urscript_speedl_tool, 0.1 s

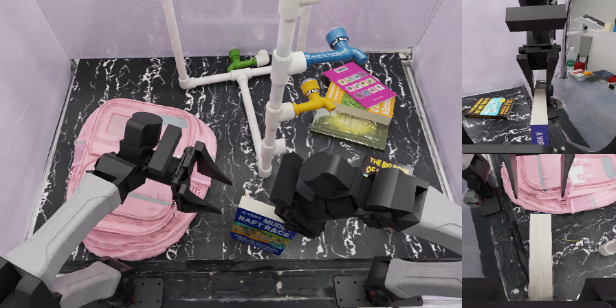R 102 727 268, -62 76 19, 33 3 94, 24. L -39 705 316, 95 10 -31, -31 2 -95, 63. Camera 953, -2 86 51, 100 3 0

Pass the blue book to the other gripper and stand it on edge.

speedl(in_tool([-0.088, 0.159, -0.112, -0.57, -0.13, 0.76]), a=5) # right
rq_move(255) # right
speedl(in_tool([0.002, -0.012, 0.001, 0.00, 0.00, 0.00]), a=5) # left
rq_move(40) # left
